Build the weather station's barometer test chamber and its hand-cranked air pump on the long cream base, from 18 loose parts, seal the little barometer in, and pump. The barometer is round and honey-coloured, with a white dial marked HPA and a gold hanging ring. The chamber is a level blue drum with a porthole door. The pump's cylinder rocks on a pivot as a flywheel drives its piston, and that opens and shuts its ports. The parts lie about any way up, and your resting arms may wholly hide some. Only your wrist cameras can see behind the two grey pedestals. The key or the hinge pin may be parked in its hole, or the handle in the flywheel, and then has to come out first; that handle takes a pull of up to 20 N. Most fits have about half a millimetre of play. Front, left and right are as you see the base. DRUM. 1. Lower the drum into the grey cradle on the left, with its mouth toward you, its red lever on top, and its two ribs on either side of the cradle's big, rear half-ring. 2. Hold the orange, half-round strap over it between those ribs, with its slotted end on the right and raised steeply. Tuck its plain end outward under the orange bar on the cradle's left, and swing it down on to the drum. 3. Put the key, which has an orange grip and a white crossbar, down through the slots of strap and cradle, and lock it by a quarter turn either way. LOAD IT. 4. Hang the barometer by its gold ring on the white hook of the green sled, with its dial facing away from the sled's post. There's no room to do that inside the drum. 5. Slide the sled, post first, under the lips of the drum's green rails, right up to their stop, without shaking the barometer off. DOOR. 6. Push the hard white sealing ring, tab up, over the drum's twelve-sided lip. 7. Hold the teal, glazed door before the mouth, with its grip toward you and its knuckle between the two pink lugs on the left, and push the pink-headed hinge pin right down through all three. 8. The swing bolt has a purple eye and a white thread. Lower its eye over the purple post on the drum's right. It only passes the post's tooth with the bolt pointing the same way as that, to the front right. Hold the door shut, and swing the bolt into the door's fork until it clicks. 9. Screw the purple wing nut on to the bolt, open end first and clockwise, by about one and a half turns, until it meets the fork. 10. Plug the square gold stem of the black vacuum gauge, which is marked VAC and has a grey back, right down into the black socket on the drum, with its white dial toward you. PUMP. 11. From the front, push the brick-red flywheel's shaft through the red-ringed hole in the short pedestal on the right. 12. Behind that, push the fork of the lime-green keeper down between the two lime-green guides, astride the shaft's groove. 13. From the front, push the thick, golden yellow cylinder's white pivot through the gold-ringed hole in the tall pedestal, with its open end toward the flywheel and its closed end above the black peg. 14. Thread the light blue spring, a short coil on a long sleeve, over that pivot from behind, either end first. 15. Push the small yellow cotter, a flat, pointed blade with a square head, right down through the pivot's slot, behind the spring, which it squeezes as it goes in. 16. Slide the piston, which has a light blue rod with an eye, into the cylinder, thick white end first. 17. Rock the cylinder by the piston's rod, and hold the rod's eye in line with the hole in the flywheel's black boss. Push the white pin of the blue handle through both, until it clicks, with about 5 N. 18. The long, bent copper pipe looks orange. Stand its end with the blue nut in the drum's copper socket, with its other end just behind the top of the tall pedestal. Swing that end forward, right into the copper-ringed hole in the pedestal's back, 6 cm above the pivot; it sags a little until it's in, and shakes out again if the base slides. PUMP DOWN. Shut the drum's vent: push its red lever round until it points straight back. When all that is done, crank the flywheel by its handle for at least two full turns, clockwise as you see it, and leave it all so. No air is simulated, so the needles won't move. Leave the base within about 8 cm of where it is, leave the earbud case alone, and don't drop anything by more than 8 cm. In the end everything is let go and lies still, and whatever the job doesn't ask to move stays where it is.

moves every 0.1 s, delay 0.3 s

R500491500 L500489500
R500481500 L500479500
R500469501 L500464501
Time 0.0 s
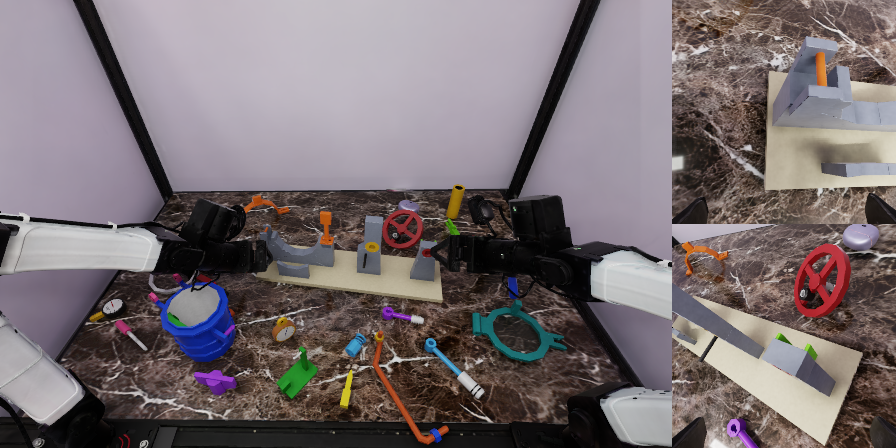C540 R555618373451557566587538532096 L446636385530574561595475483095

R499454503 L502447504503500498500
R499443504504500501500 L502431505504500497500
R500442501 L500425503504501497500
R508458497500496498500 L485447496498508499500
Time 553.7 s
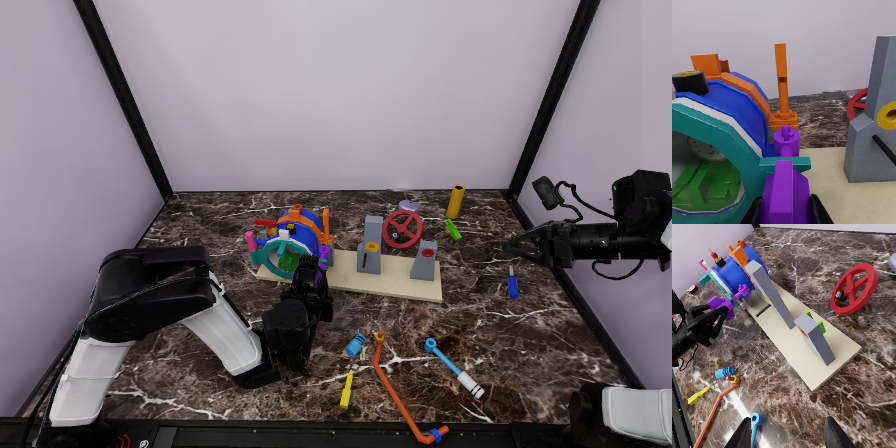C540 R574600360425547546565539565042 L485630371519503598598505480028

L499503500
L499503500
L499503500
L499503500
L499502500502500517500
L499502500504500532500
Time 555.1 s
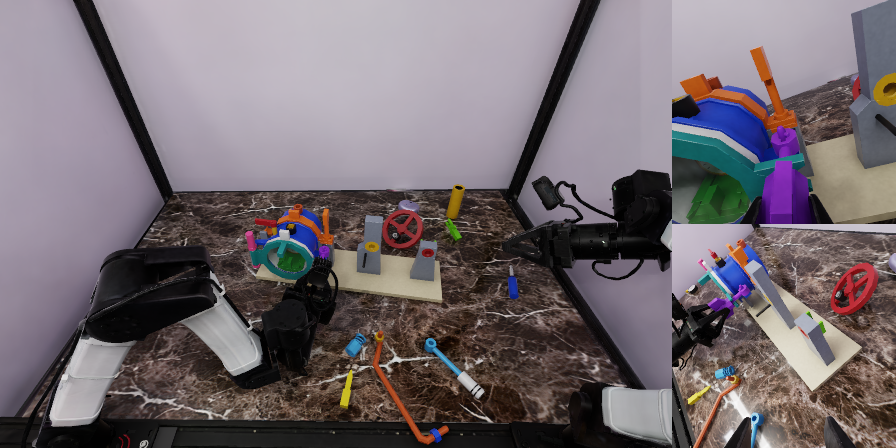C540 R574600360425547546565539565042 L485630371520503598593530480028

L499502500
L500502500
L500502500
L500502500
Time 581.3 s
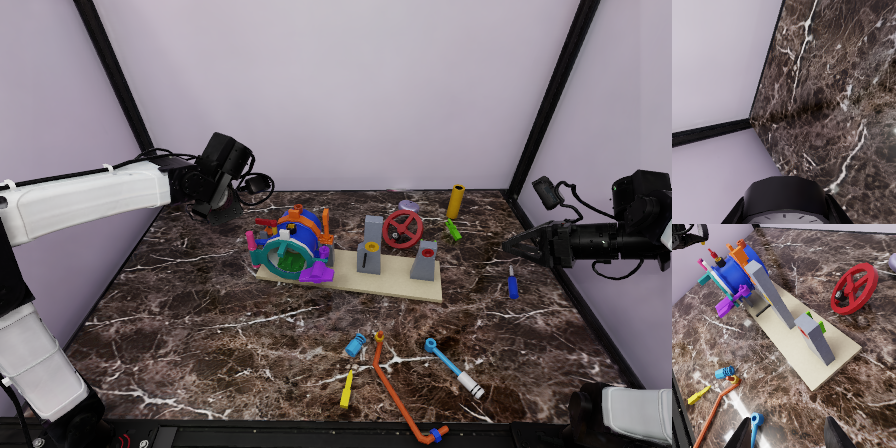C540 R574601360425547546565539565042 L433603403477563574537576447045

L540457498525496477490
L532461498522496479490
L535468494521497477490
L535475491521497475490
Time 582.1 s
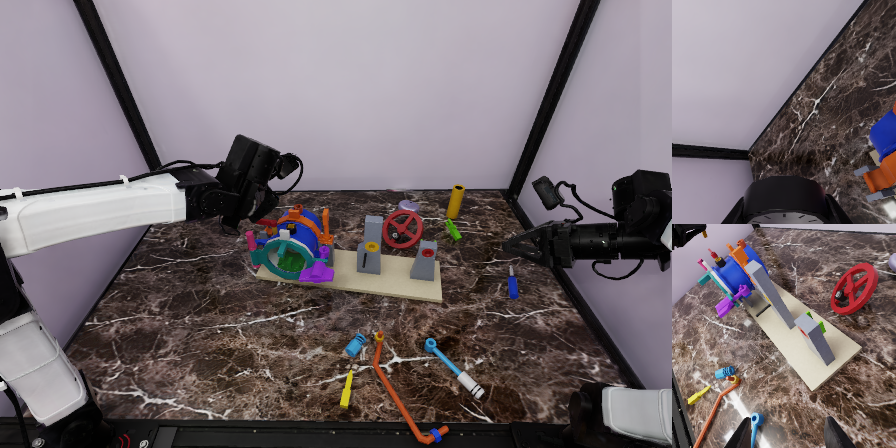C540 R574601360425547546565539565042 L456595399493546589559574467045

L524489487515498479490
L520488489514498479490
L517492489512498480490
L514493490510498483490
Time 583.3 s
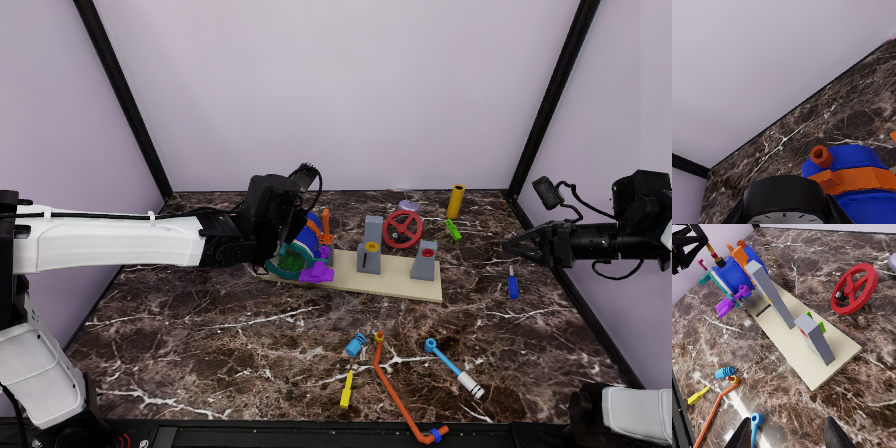C540 R574601360425547546565539565042 L469597392504531595579557478045

L502497497505499494490
L501496497504499494490
L501496497504499495490
L501497497504499495490
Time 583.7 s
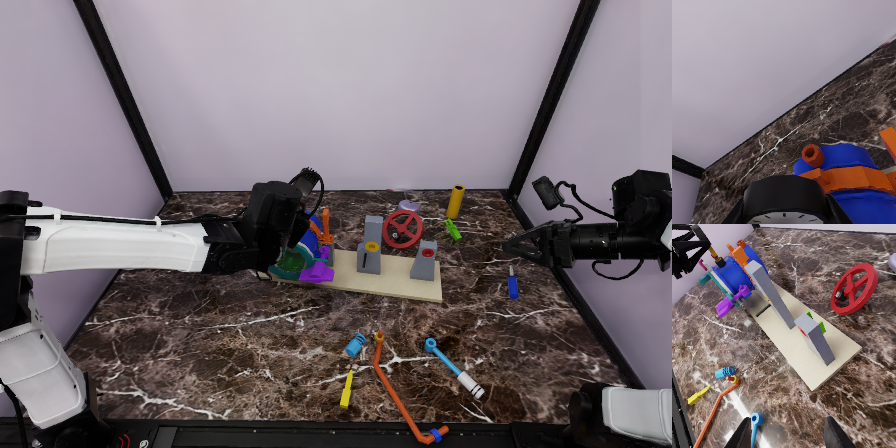C540 R574601360425547546565539565042 L470599391505529595580556479045

L501496497504499495490
L501494499503499496490
L501493500503499496490
L500493501502500497490
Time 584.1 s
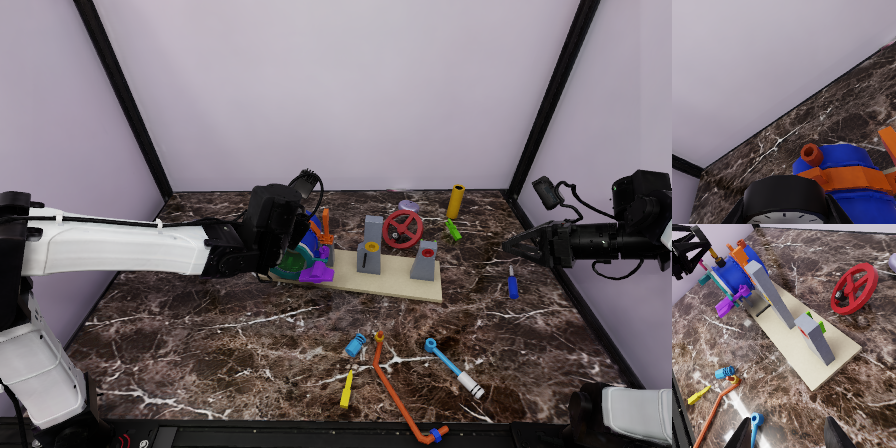C540 R574601360425547546565539565042 L470600390505528596581555479045

L500496500
L500498500
hold
hold
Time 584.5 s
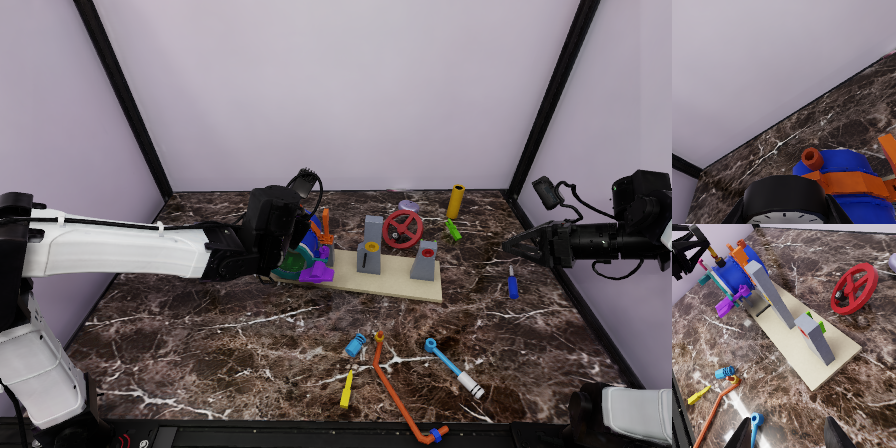C540 R574601360425547546565539565042 L471598391505525597583553482045

L500500500500500500490
L500500500501500499490
L500502500
L500504499501500500490
L501505499
L501505499
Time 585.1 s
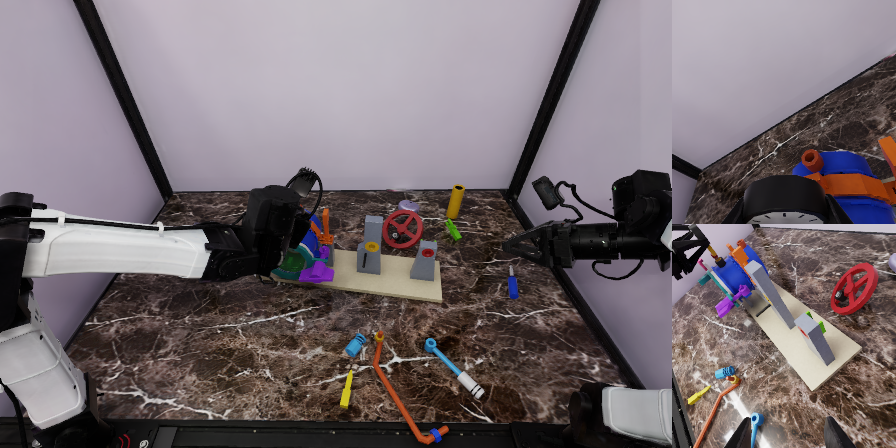C540 R574601360425547546565539565042 L471598391505525597583552482045

L501504500
L502503500
L502502500
L502502500
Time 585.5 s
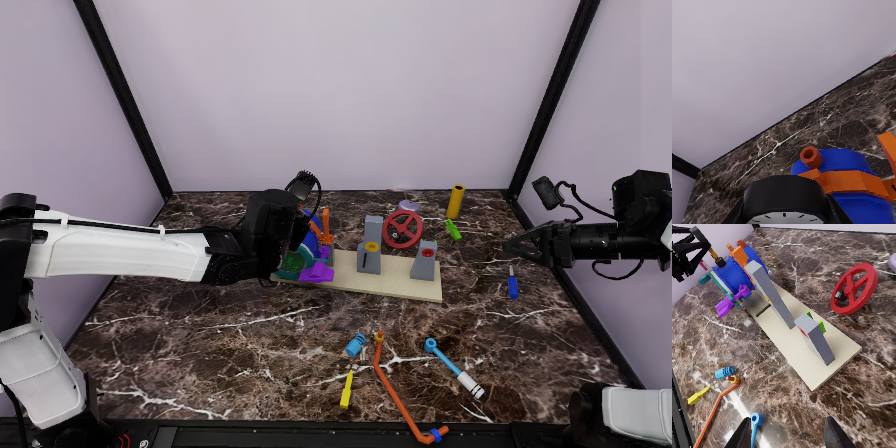C540 R574601360425547546565539565042 L470599390505525597584552482045

L502503500
L502503500
L502503500
L501503500
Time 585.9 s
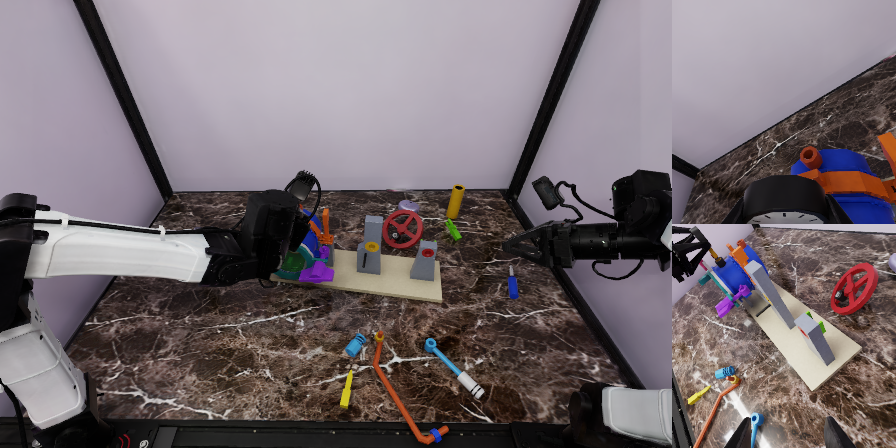C540 R574601360425547546565539565042 L470599390506524597584551482045

L500503500
L500503501
L500502501
hold
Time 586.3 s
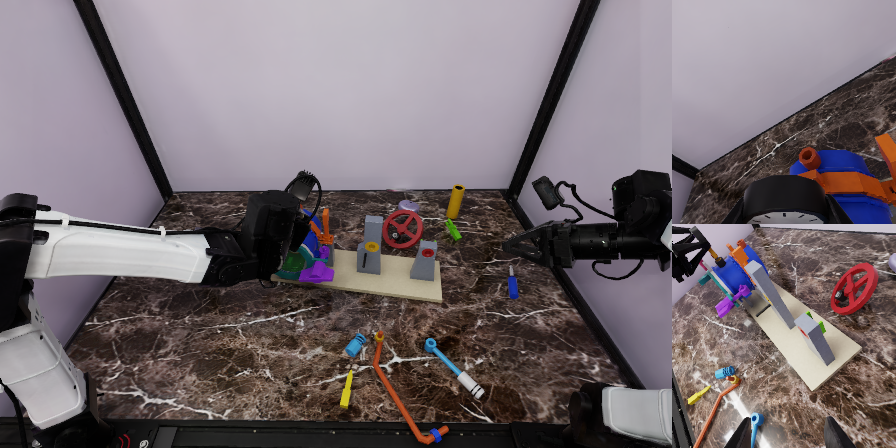C540 R574601360425547546565539565042 L471599390506524597584551482045

hold
hold
hold
L500500500500500501490
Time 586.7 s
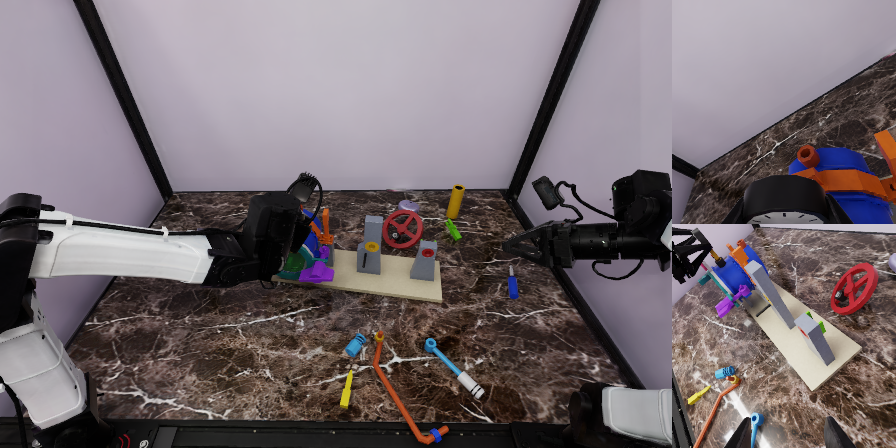C540 R574601360425547546565539565042 L471600390505524597583552482045

L499501500
hold
hold
hold
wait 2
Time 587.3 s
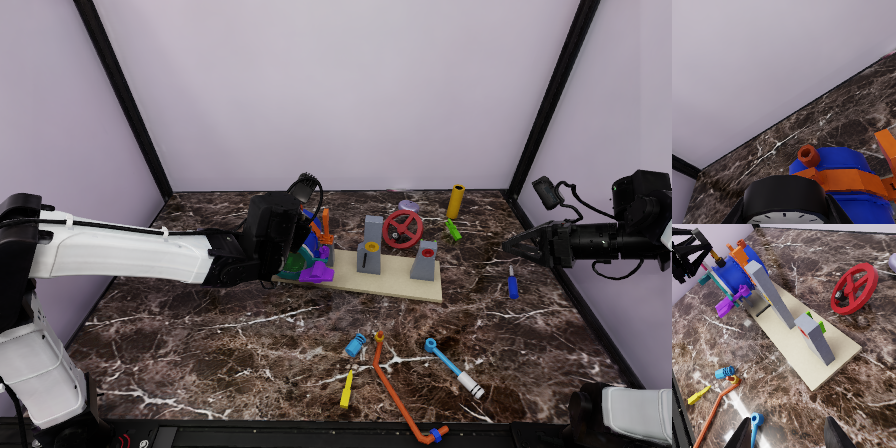C540 R574600360425547546565539565042 L471600390505524597583553482045

hold
hold
L500503500
L500503500
L500503500
L500502500
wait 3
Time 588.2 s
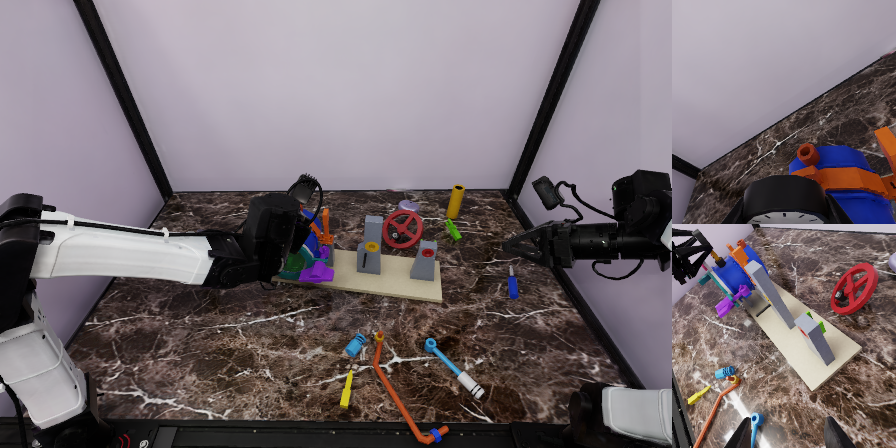C540 R574600360425547546565539565042 L471601390505524597583553482045

L500504500
L500506500
L500505500
L500503500
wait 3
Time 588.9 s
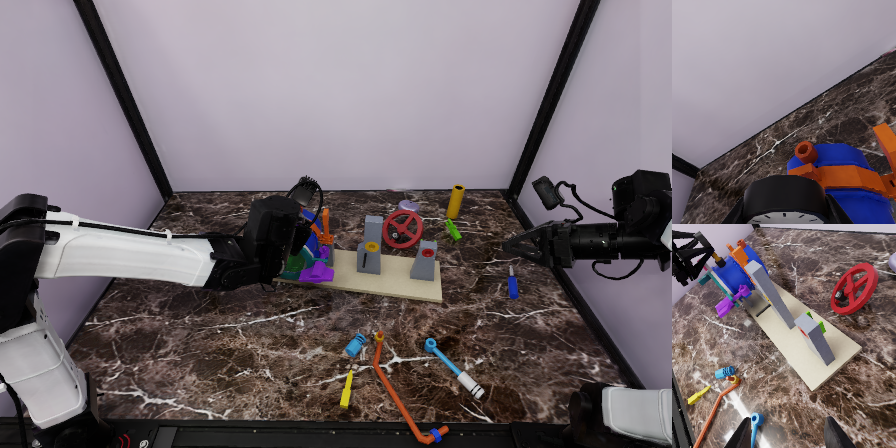C540 R574600360425547546565539565042 L471602390505524597583553482045

L500501500
L501501501501500499490
L501503501
L501504501
L500505500
L500505500500500500490
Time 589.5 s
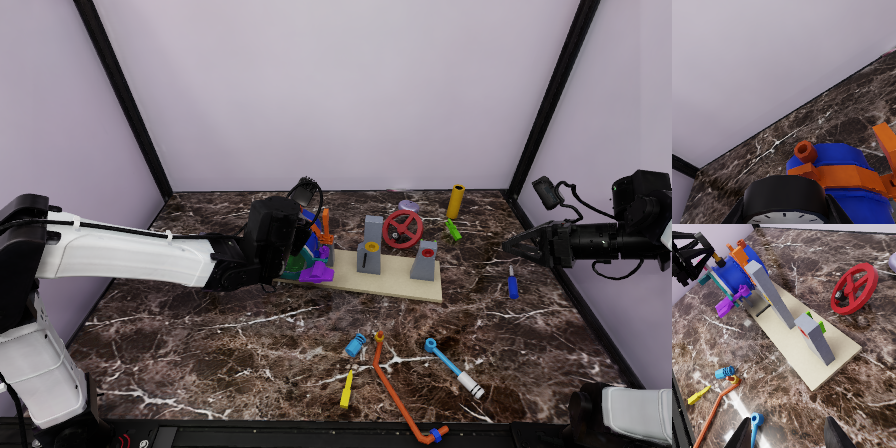C540 R574600360425547546565539565042 L471603390505524597583553483045

L499505501499500501490
L498506501498500502490
L498505501
L498507501498500503490
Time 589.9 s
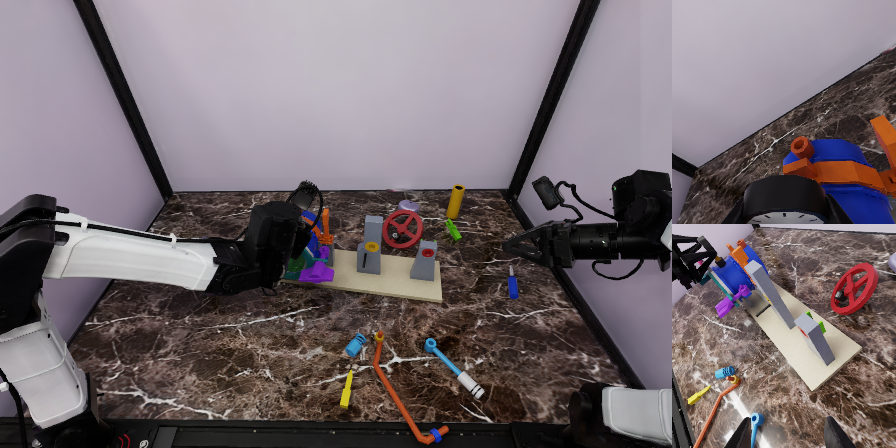C540 R574600360425547546565539565042 L471604390505524597583553483045

L498510500498500503490
L499510500498500503490
L499509500498500503490
L498509500498500504490
L498509500497500504490
L498509500497500504490
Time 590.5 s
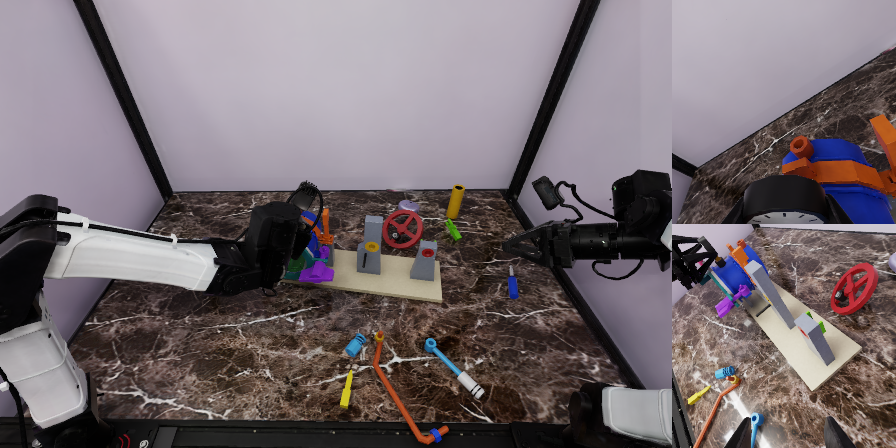C540 R574600360425547546565539565042 L471605390505524597583553483045

L498509500497500504490
L499509500497500504490
L499509500497501503490
L499509499497501503490
L499509499498501503490
L500509499498501503490
L500509499498501503490
L500508499498501503490
L500508499498501503490
L500508499498501503490
L500508499498501503490
L500508499498501503490
L500507499498501503490
L500507499498500503490
L499507499498500503490
L499507499498500503490
L499507499498500503490
L499507499498500503490
L499506499498500502490
L499507499498500503490
L499507499498500503490
L499507499498500503490
L499505500499500502490
L500502500499500501490
hold
L500501500500500500490
L500501500500500500526
L500501500500500501526
L500501499500500501525
L503485502503500495500
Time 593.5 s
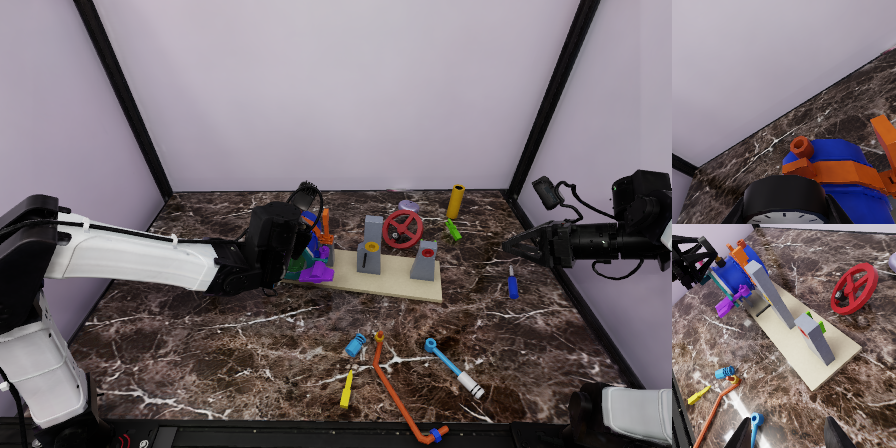C540 R574600360425547546565539565042 L471605390505524597583553483045

L501482502504499494500
L501483502504499494500
L501483502504499494500
L499482495504499496500
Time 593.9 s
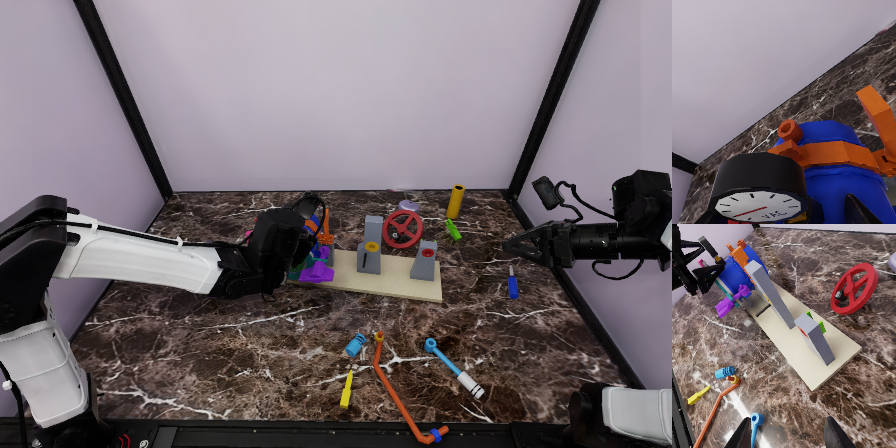C540 R574600360425547546565539565042 L470610389504528596580557480070

L498482488503498497500
L498482488503498497500
L497481485503497496500
L497480484504498495500
L497480484504498493500
L497481487504498493500
L497481489504497492500
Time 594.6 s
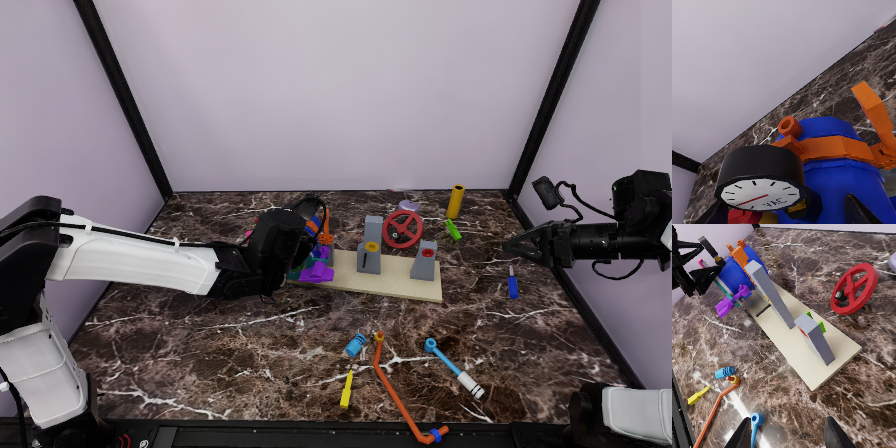C540 R574600360425547546565539565042 L471609386504528596578559479070

L497482490504497492500
L497483488504498492500
L497482487504498492500
L497482488504498492500
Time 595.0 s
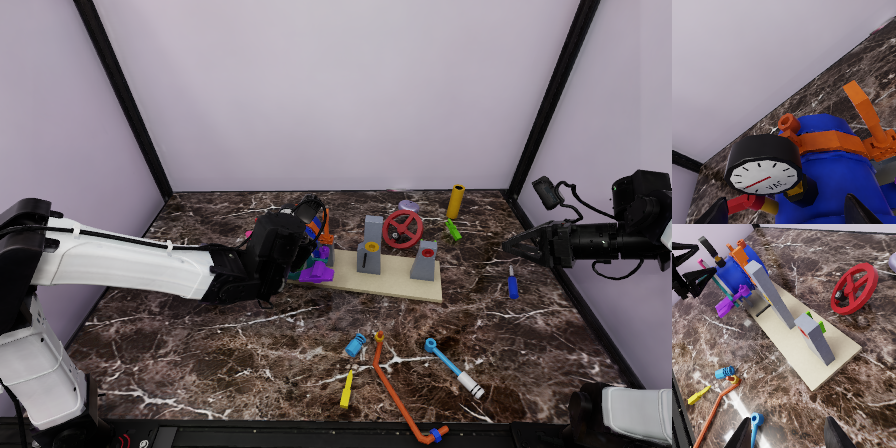C540 R574600360425547546565539565042 L471608384505528596578559479070

L497482492504497492500
L496484495503497492500
L495486496503497492500
L496486496503497492500
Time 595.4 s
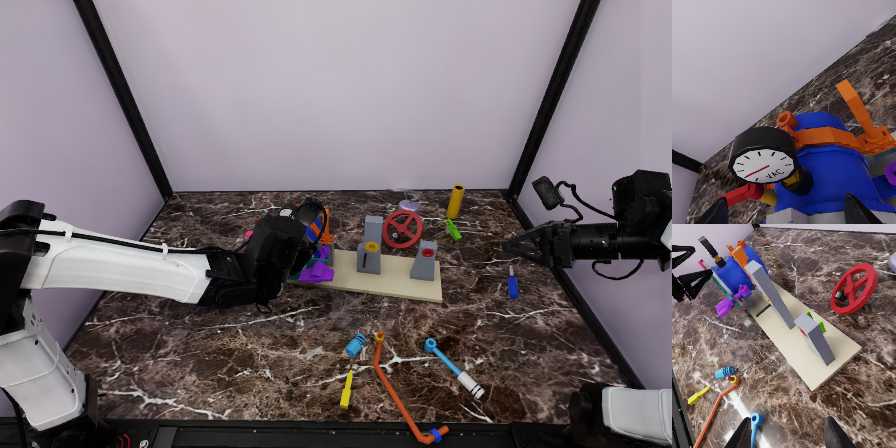C540 R574600360425547546565539565042 L471607381506527596578558478070

L496484497504497492500
L497485497503497493500
L498490498503498495500
L500495499502499497500
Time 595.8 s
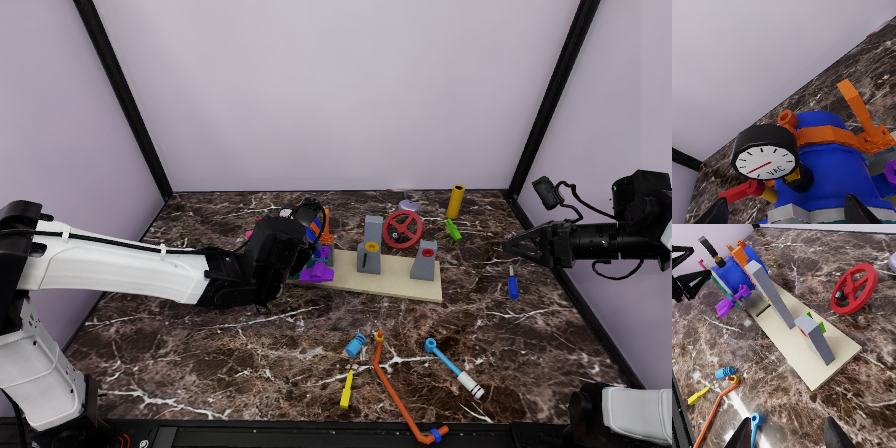C540 R574600360425547546565539565042 L471606381505527596580557480070

hold
hold
L502500501
L502501501
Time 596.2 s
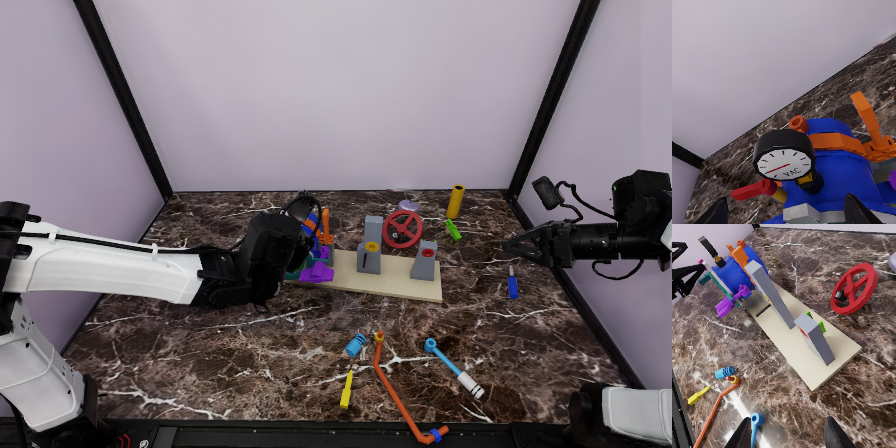C540 R574600360425547546565539565042 L470603380504525597582554483070

L502502500
L501502500
L501503500
L501503500
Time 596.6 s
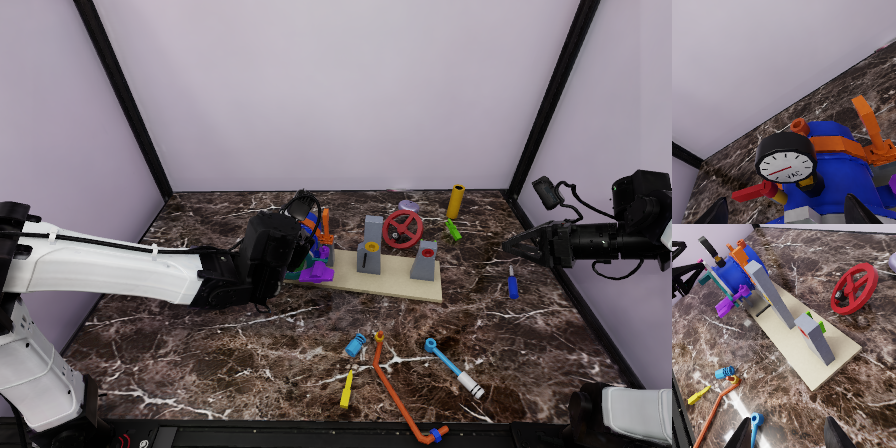C540 R574600360425547546565539565042 L470602381505524597583553483070

L501503500
L501503500
R498502514497500502500 L502488502
R497505527494499504500 L504473504
R497506538492499506500 L506461506
R495507545492499506500 L503447508499500500500
R493507546493500507500 L498444508498501501500
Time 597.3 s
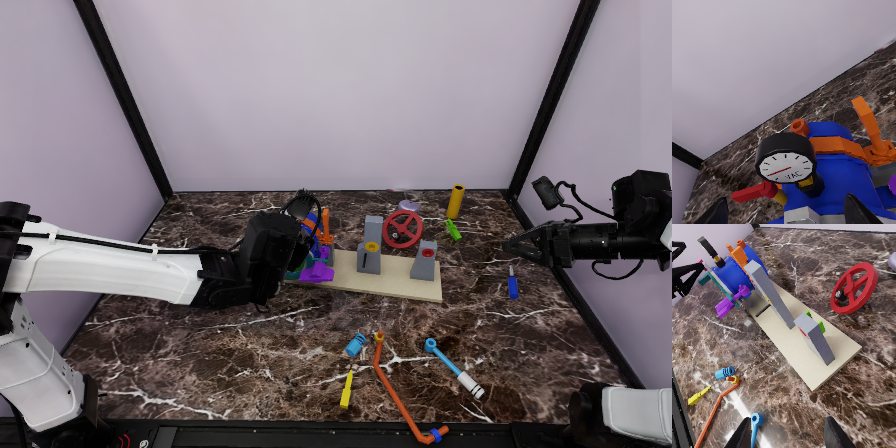C540 R574601361424547546565542564042 L470602380504524597582554483070

R491503543495500506500 L492446508496502503500
R490505544495500506500 L482459511492505505500
R488509544494499507500 L471472518488507507500
R487511541494499507500 L465485521486508509500
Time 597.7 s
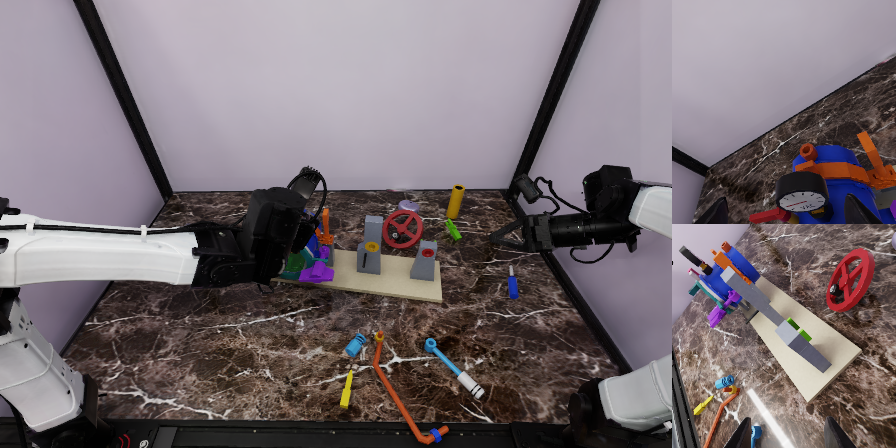C540 R573608374421548538561554558042 L473588382505524597583553482070

R485514539494499507500 L465497518484510509500
R483515538494499507500 L469504513483512507500
R483514536495499507500 L472508509483513506500
R481517535495499507500 L471510506482513503500
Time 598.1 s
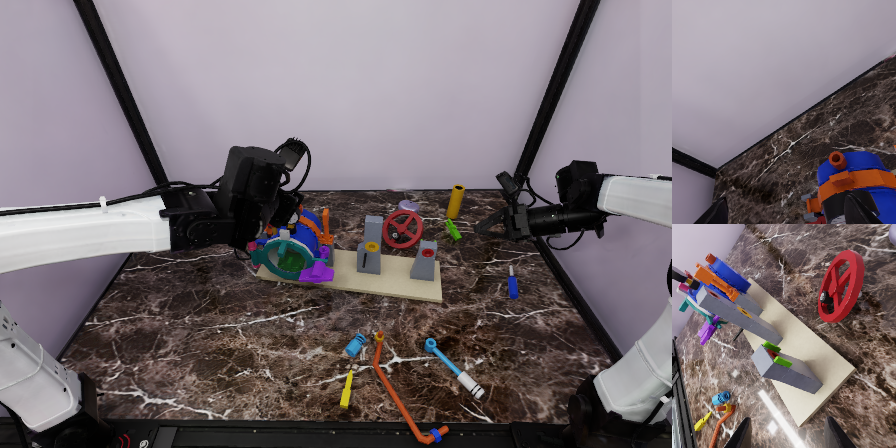C540 R571615386419548533558563551042 L464582389506534594580555475070

R481519534494499506500 L470511503482513501500
R481519532495499506500 L472509500483513500500
R479521530495499506500 L472510496483513498500
R478524528494499506500 L473512491483514496500
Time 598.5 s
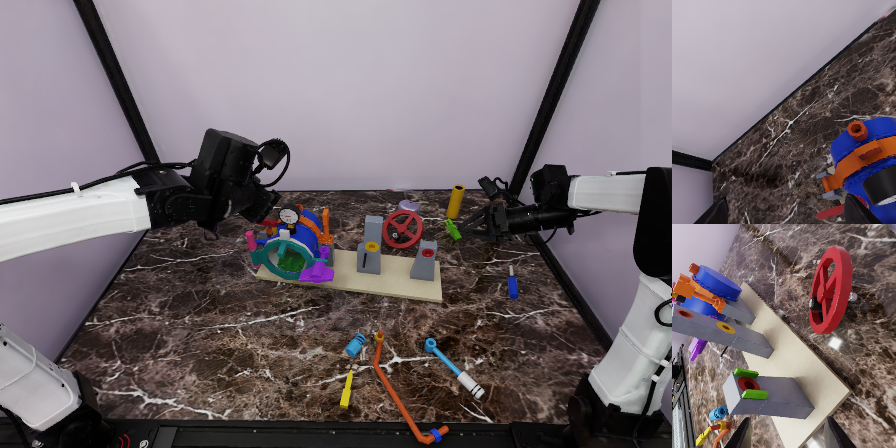C540 R566625396416547528555571544042 L452589393511552585574553458070

R478523526495499506500 L475514489483513496500
R477524525495498506500 L473518484482514494500
R477526523495499506500 L472523479480514492500
R481518519496499505500 L478522479482513493500
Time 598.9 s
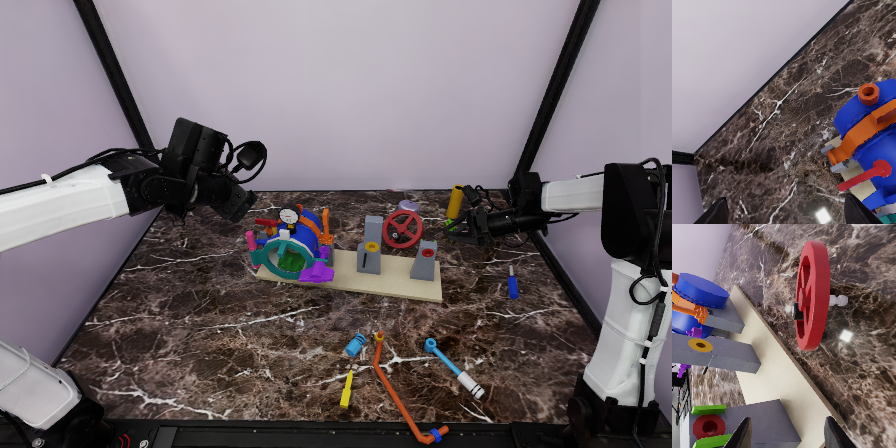C540 R561634403415546524552576538042 L444592394518562577572545447070

R486508513499499504500 L479520473482513490500
R491496509501499503500 L481517469482515486500
R494489507504499503500 L478516463481514482500
R495490506504499502500 L477512461482514479500
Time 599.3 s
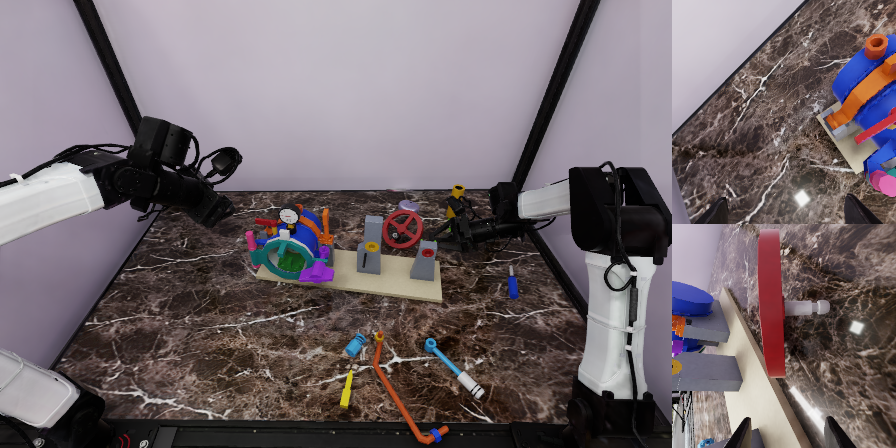C540 R556644407413545520550581531042 L434598391526572565571532437070

R495491505503498502500 L486506457484514476500
R495492504503498502500 L491502456485514473500
R495492503503498502500 L495496456488513471500
R496497500 L498491457490512469500
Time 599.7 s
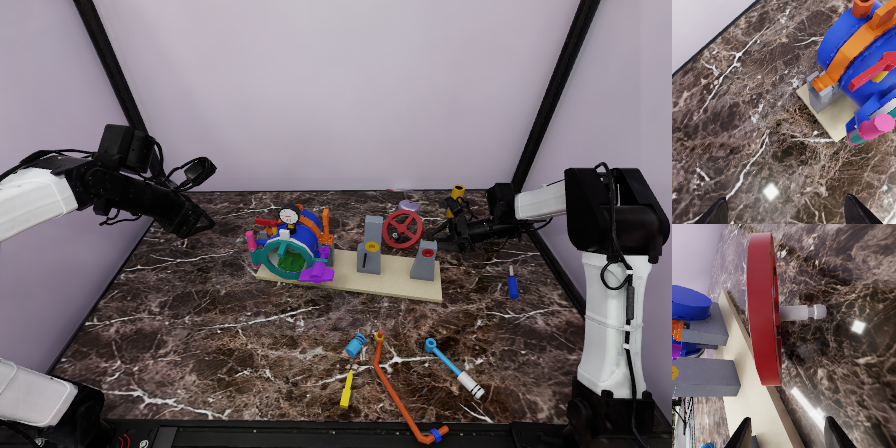C540 R556643408413544521549581533042 L423604383543575550571507429070

R497500499 L500485458492510468500
L502481461495509468500
L506482469497508474500
L507481472498507475500
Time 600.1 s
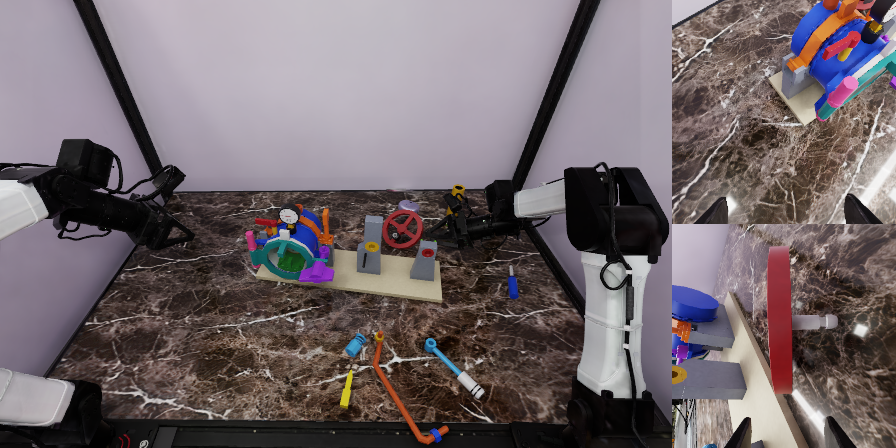C540 R555641409412543521547581534042 L418604375559569543568487428070

L507481475499506477500
L504482476499505477500
L504484480500504481500
L506488482500505483500
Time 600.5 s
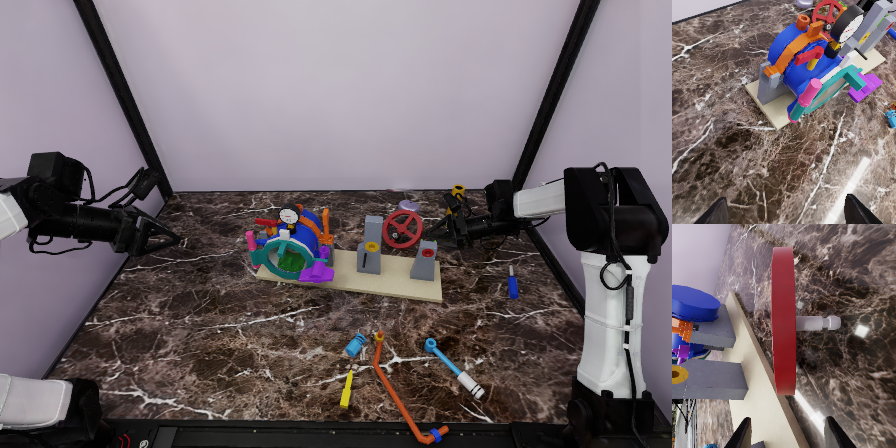C540 R555641409412542521547581535042 L416601369571557540563473427070

L506493485501504485500
L505496486500503485500
L504497487501503486500
L503495490503502487500
